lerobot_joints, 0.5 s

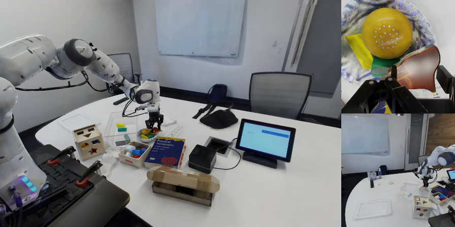R joints 19 72 -28 -75 39 136 81, 691 -37 52, -4 -1 -100, 97 -24 -4, 59. Camera -60 -638 660, 75 48 -45, 52 -85 -4
{"j1.pos": 18.9, "j2.pos": 72.4, "j3.pos": -28.3, "j4.pos": -75.0, "j5.pos": 38.8, "j6.pos": 135.7, "j7.pos": 81.0, "grip.pos": 68}

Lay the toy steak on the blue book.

{"j1.pos": 19.0, "j2.pos": 62.8, "j3.pos": -30.4, "j4.pos": -86.9, "j5.pos": 38.3, "j6.pos": 135.6, "j7.pos": 74.9, "grip.pos": 22}
